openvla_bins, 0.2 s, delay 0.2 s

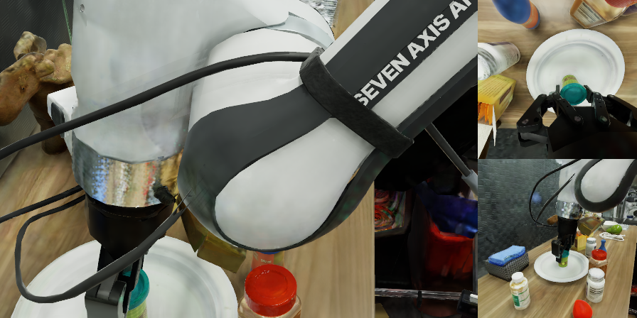R -109 130 599, -16 73 66, -16 64 -75, 52. Camera 529, 0 -76 -65

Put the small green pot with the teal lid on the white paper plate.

129 127 128 127 130 126 255
